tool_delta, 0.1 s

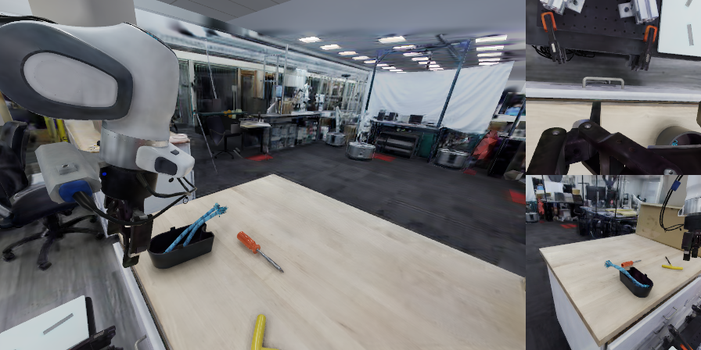R -242 274 290, -25 96 -10, -72 -12 68, 88. Camera 463, 2 38 93, 100 -5 0

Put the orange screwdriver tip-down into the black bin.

R442500491495493530500
